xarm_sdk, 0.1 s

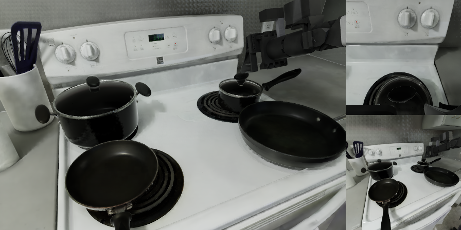R 591 15 163, 91 2 -42, 2 -100 -1, 73. Camera 76 494 416, 78 -31 -54, -38 -92 -2
arm.set_servo_cartesian([590.8, 15.4, 163.1, -179.1, -65.2, 0.5])
arm.set_gripper_position(840)

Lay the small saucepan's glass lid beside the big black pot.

arm.set_servo_cartesian([590.6, 18.1, 150.5, -179.7, -63.9, 1.6])
